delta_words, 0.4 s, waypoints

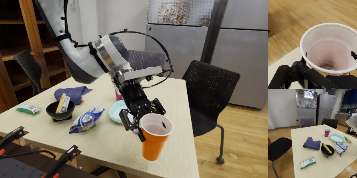R 73 296 316, 47 53 -70, -83 0 -56, 80. Camera 436, 2 43 90, 100 -4 0

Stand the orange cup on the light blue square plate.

R left 31 up 5 away 144 ccw 17 open 1
